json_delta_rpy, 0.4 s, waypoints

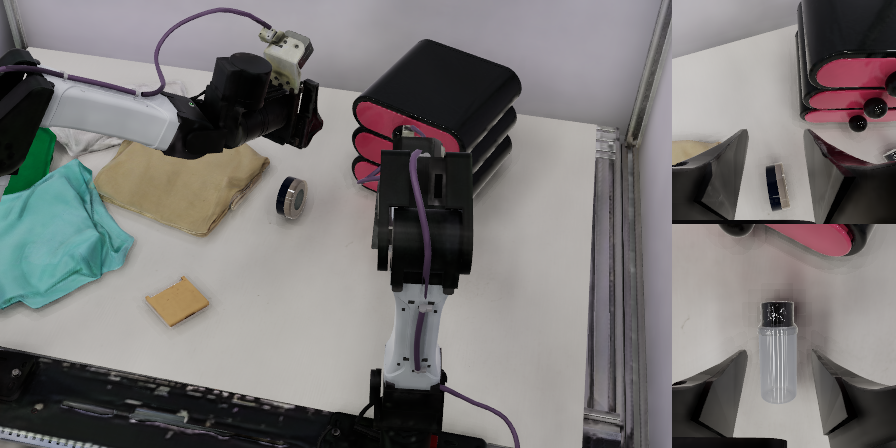R 338 -259 42, 67 5 -74, 7 -100 0, 60. L 440 -71 175, 89 -35 -29, -37 -93 -1, 49. Camera -659 -363 1048, 70 15 -70, 21 -98 0

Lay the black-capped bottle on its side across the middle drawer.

{"right": {"position": {"x": 6.0, "y": 1.6, "z": -21.7}, "rotation": {"roll": 0.0, "pitch": -1.5, "yaw": 0.0}, "grip": 0.71}, "left": {"position": {"x": -0.1, "y": 0.1, "z": -2.4}, "rotation": {"roll": 0.4, "pitch": 0.4, "yaw": 0.1}, "grip": 0.57}}
